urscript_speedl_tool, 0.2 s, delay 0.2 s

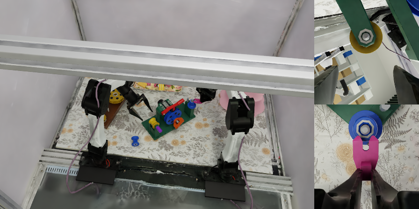R 225 1091 898, -57 81 16, 25 -1 97, 10. L -60 1120 826, 63 70 -35, 75 -43 50, 60. Camera 1262, 0 78 62, 100 0 0

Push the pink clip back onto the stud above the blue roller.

speedl(in_tool([0.007, 0.001, 0.006, 0.00, 0.00, 0.00]), a=5) # right
rq_move(255) # right
speedl(in_tool([0.000, 0.000, 0.000, 0.00, 0.00, 0.00]), a=5) # left
rq_move(77) # left
